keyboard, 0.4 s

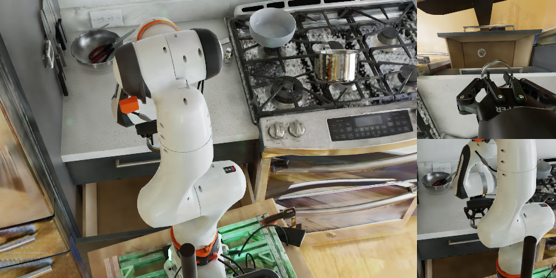R -157 1317 1039, 2 100 -3, -99 2 -11, 45. Camera 1381, 0 78 62, 100 0 0

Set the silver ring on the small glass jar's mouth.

> d40 f6 s27 z30
